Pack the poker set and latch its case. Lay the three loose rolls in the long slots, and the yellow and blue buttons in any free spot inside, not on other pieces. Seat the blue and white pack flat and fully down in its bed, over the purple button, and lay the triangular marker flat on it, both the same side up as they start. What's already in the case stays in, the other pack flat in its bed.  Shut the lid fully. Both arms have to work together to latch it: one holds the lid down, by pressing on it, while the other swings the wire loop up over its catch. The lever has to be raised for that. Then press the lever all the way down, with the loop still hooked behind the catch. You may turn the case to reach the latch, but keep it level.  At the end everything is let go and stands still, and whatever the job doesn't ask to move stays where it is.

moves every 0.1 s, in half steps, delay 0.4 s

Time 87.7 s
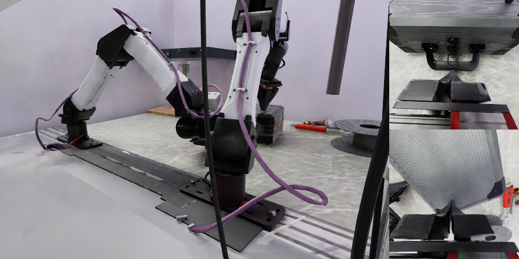C515 R559538466476592532583503555000 L519561448545526585589499454000

R502514495495502496500 L499496503
R500514496495502496500 L501496502
R500514496495502496500
R500514496
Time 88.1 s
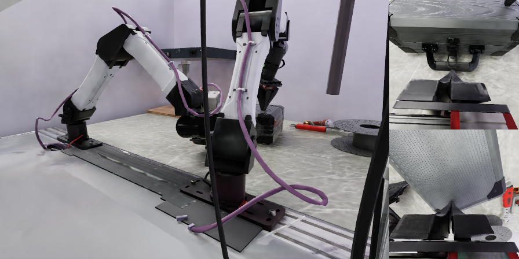C515 R559538466477592532584503555000 L519560448545526585589498454000

R502514495
R502514495
R500512496
R500514496 L500486504
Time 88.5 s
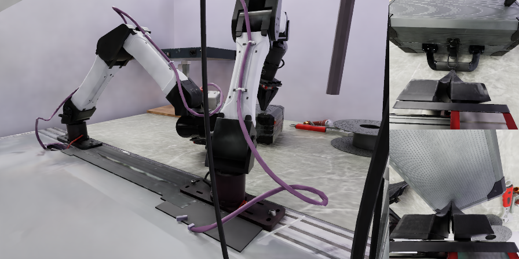C515 R559538466478592532584502554000 L519560448545526585589498454000

R502514495 L501476506
R502512495 L502470508
R502512495 L503468510
R500512496 L503472510
R500512496 L503478510
R502512495 L505478509
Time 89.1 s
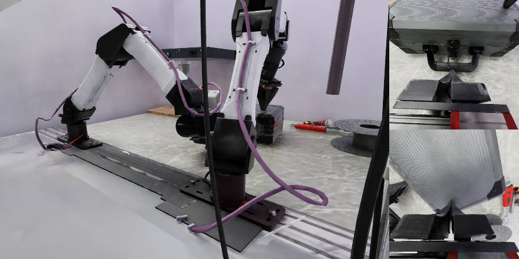C515 R559538466478592532584502554000 L519558449545524586589497454000

R500514496 L507478510497502504500
R502514495 L511476512496502505500
R500512496 L516476517491502505500
R502512495 L518480517488504507500
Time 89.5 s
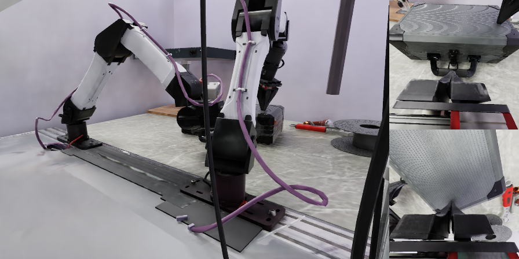C515 R559538466478592532584502554000 L519553451545523587589498455000

R502514495 L518484517483504507500
R500514496 L520494512480506509500
R500514496 L521504505476508510500
R502514495 L521514500474508511500
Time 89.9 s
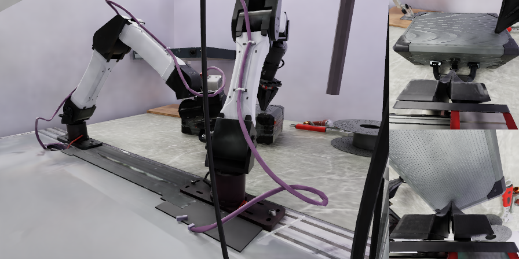C515 R559538466478592532584502554000 L520548455544522587589499455000

R500514496 L521516498474510511500
R500512496 L522516495475510509500
R500512496 L526512493476510506500
R500514496 L525508487477508503500
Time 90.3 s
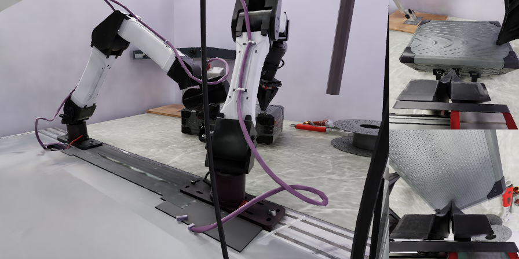C515 R559538466478592532584502554000 L522543461541526587590501457000

R500512496 L524508485479508500500
R502512495 L517508473481506499525
R502514495 L511510460481506499525
R502512495 L509518457480506497540
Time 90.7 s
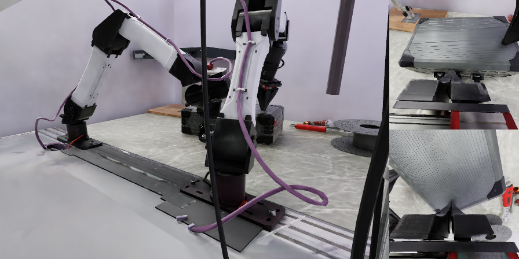C515 R559538466478592532584502554000 L522544463541532586590504456000

R502514495 L509530452478506498524
R500512496 L510544459479506500522
R502514495 L513554459480506501508
R502512495 L513554461480508501500
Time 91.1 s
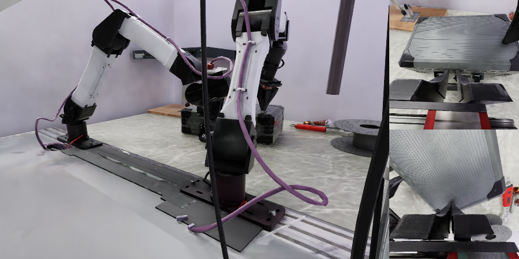C515 R559538466478592532584502554000 L522544463540533585590503456030

R500512496 L514560467481508503500
R500512496 L515566469482508505500
R500512496 L513570473485508506500
R502512495 L511570474486508507500
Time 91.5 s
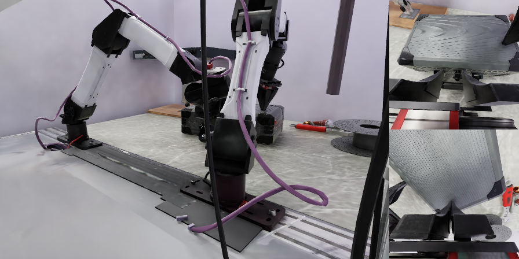C515 R559538466478592532584502554000 L522544462540534585590501457051

R502512495 L511570478486508507500
R500512496 L513566482486508507500
R500512496 L514564484487508509500
R502512495 L514562484487508509500
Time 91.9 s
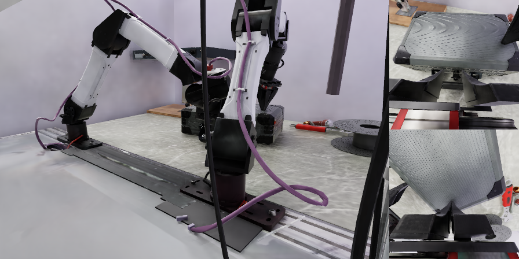C515 R559538466478592532584501554000 L522546462541534585590499457051

R500512496 L511560483487508509500
R502512495 L509556482487508509500
R502512495 L508554480487508509500
R500512496 L508554480488508511500
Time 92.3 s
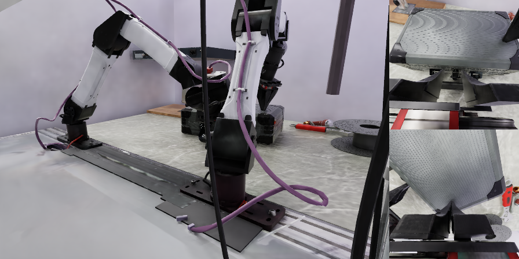C515 R559538466478592532584501554000 L523548461542534584590498456051

R500512496 L508552480487508509500
R502512495 L507548483489506508500
R500512496 L504532486489506506500
R502512495 L502516490493504504500
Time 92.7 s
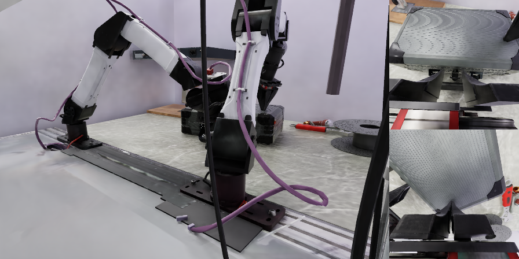C515 R559538466478592532584501554000 L523549461542535584590498456051

R500512496 L502504495
R500512496
R500512496 L500496500
R502512495 L501494502
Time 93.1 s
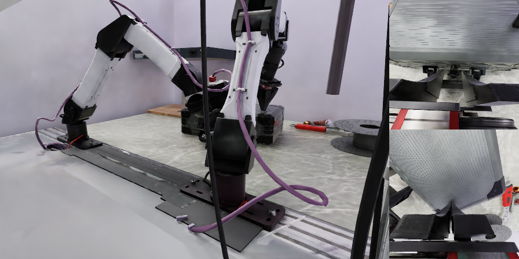C515 R559538466478592532584501554000 L524555460542541581589500454051

R502512495 L501494502
R500512496 L501494502
R500512496 L501494502
R500512496 L500494500
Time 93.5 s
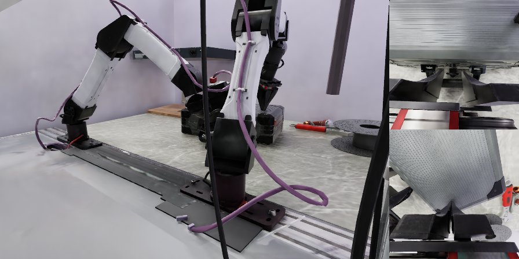C515 R559538466478592532584501554000 L524556459543542580588500453051

R502512495 L501494502
R500512496 L501494502
R500512496 L500494500
R500512496 L500494500
R500512496 L501494502
R502512495 L501494502
R502512495 L501494502
R500512496 L500496500
R500512496 L501496502
R502512495 L494486489503498496500
R500512496 L491476478
R500512496 L485466467506500494500
R500512496 L484458461506500494500
R500512496 L484460461510500493478
R500512496 L488460468511498490478
R500512496 L490466481512498489470
R500512496 L490472489514498488484
R500512496 L492476489515498490490
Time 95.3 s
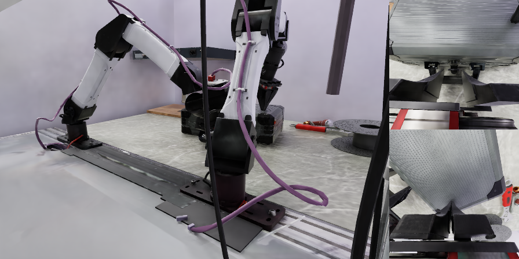C515 R559538466478592532584501554000 L522553456542540581589501454048

R502512495 L493478486515500490500
R500512496 L493484488511500492500
R500512496 L496488488508500494500
R502512495 L498492492506500494500
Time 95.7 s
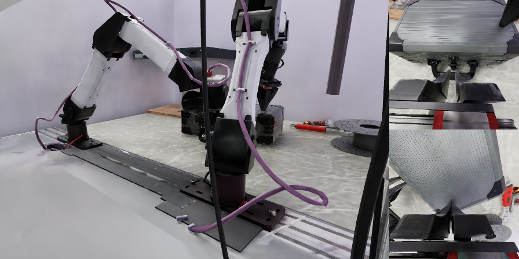C515 R559538466478592532584501554000 L521549454543534583589500454015

R500512496 L499496494505500497500
R500512496 L501496493
R500512496 L500498491
R500512496 L500498491
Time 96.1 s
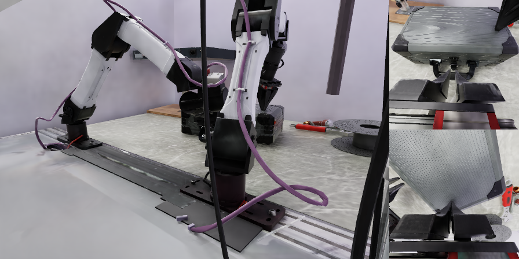C515 R559538466478592532584501554000 L520548453544530585589499454015

R500512496 L499502494
R502512495 L499504498
R500512496 L499506503
R500512496 L499508503
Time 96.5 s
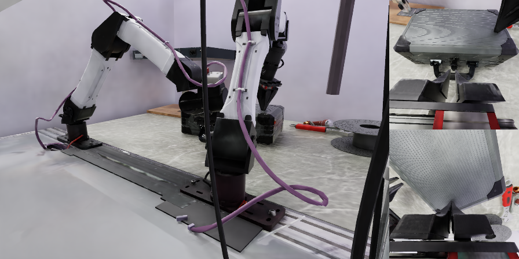C515 R559538466478592532584501554000 L520547452544528585589498454015

R502512495 L499506503
R502512495 L499504503
R500512496
R502512495
